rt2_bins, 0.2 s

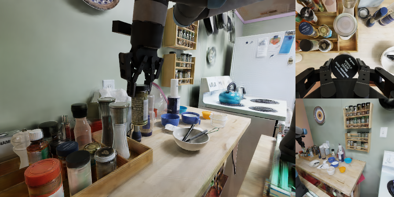R 372 472 255, 18 0 -98, 2 -100 0, 47. Camera 98 730 304, 67 -71 -19, -72 -69 1

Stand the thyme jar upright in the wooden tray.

0 141 171 129 128 128 128 233
